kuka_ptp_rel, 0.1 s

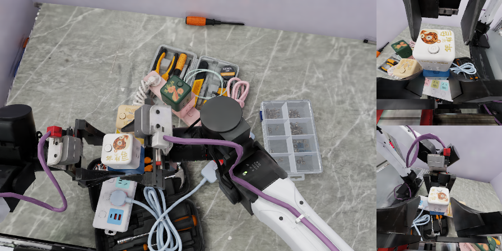R joints 43 101 76 12 -57 -12, 253 124 274, -19 98 -11, 98 20 4, 83. L joints 3 70 39 -14 77 43, 255 157 190, 21 -97 -15, -98 -21 2, 60. Camera 157 -3 787, 30 5 -95, 15 -99 0

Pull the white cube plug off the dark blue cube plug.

R: PTP_REL {A1 -0.06, A2 0.00, A3 -0.18, A4 0.19, A5 -0.13, A6 0.04}
R: GRIP(79.8)
L: GRIP(44.3)
